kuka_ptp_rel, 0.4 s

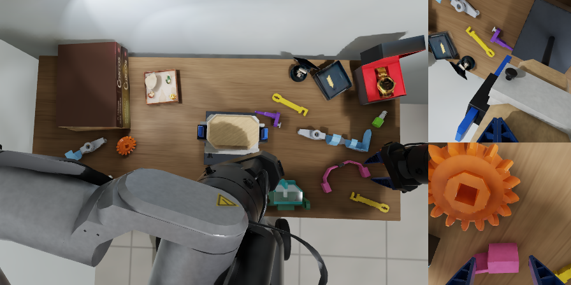R joints -23 -75 40 -79 -93 66 -22, 270 -396 34, -10 24 -97, -92 -38 0, 43. L joints -108 48 -67 -128 85 78 139, 300 -37 340, 31 -27 -91, -29 89 -36, 0. Camera 292 5 858, 6 4 -100, 1 -100 -4

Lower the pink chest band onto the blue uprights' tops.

R: PTP_REL {A1 -0.07, A2 0.90, A3 0.34, A4 0.71, A5 0.52, A6 -0.38, A7 -0.12}
R: GRIP(44.1)
